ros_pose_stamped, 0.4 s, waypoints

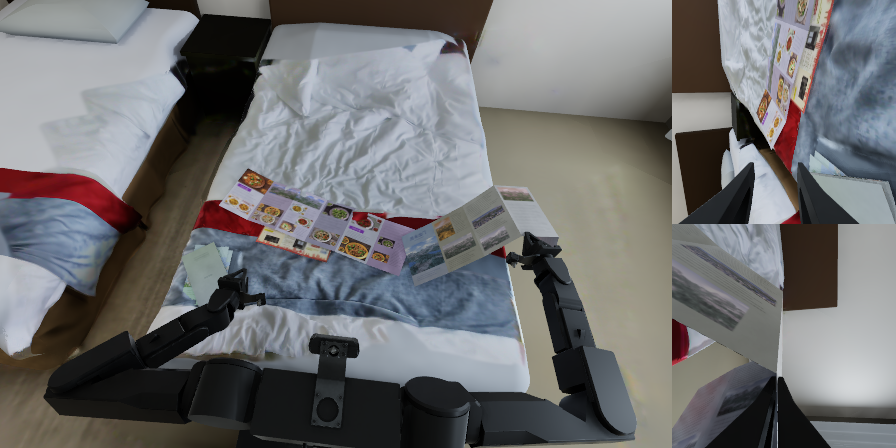R 529 -540 276, 98 16 -12, 14 -11 98, 1. L 363 294 166, 91 -13 -40, -41 -6 -91, 29. Camera -101 -2 1152, 57 3 -82, 9 -100 3
right_pose: {position: {x: 0.5286, y: -0.5401, z: 0.2757}, orientation: {x: 0.520, y: 0.538, z: 0.533, w: 0.395}}
right_gripper: {position: 0.0014}
left_pose: {position: {x: 0.3626, y: 0.2943, z: 0.1661}, orientation: {x: -0.585, y: 0.598, z: -0.433, w: 0.335}}
left_gripper: {position: 0.0294}

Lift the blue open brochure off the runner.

right_pose: {position: {x: 0.5040, y: -0.4835, z: 0.3831}, orientation: {x: 0.454, y: 0.560, z: 0.581, w: 0.378}}
right_gripper: {position: 0.0000}
left_pose: {position: {x: 0.3898, y: 0.2413, z: 0.2108}, orientation: {x: -0.462, y: 0.635, z: -0.552, w: 0.280}}
left_gripper: {position: 0.0363}
